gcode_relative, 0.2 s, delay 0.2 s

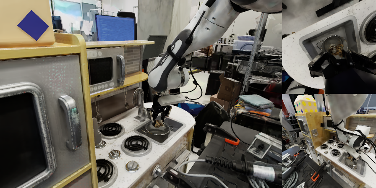R 640 -222 91, -1 1 -100, 34 94 1, 49. Camera 221 402 533, 61 -70 -35, -74 -67 4

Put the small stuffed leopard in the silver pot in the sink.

G91 G1 X-0.1 Y-0.2 Z-5.8 A0.0 B0.0 C0.0 S8.7
